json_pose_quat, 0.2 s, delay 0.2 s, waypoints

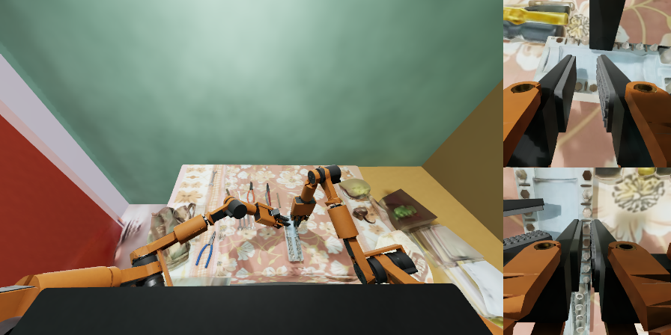R 458 -215 40, 1 0 -100, 0 -100 0, 6. L 467 -169 39, 10 -76 -64, -99 -12 -1, 16. Base. Camera 55 -1 791, 73 -1 -69, -1 -100 0
{"right": {"position": [0.458, -0.215, 0.040], "rotation": [0.002, -1.000, 0.000, -0.005], "gripper": 0.006}, "left": {"position": [0.467, -0.169, 0.039], "rotation": [0.278, 0.677, -0.602, 0.319], "gripper": 0.016}, "base": [0.000, 0.000, 0.000]}

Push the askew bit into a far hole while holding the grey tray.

{"right": {"position": [0.458, -0.215, 0.036], "rotation": [0.001, -1.000, -0.002, -0.006], "gripper": 0.000}, "left": {"rotation": [0.279, 0.677, -0.601, 0.319], "gripper": 0.017}, "base": [0.000, 0.000, 0.001]}
